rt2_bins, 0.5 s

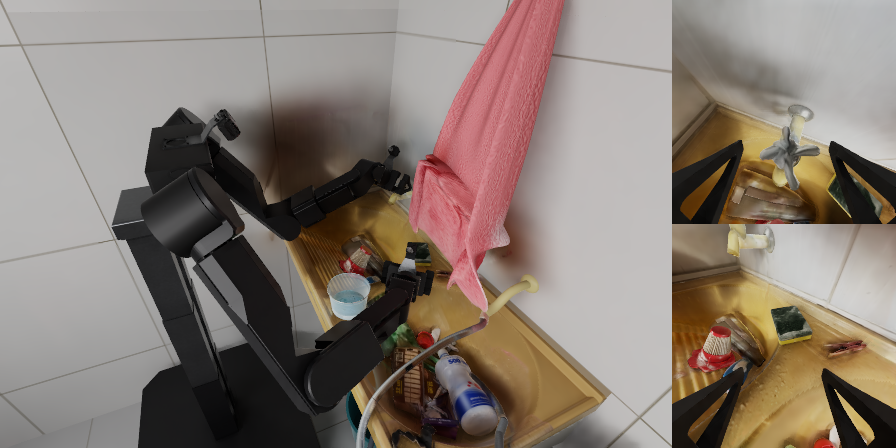R 523 -149 44, 62 67 -40, 73 -68 1, 91. L 630 124 177, 80 22 -56, 32 -94 10, 96. Camera 53 -731 702, 31 76 -56, 93 -38 0

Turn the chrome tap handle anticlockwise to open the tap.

0 128 128 128 128 128 128 21 109 126 137 139 129 121 5
